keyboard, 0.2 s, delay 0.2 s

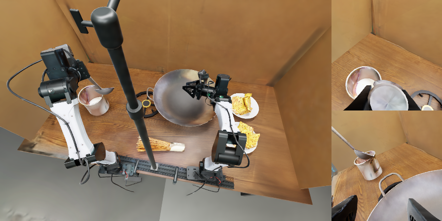R 109 655 542, -89 14 43, 45 36 82, 48. L -369 472 492, -28 47 84, 92 -11 37, 24. Camera 984, 0 86 51, 100 0 0

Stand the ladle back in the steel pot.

R> d22 f5 w3 k2 e2 x1 L> a5 f1 q1 x24
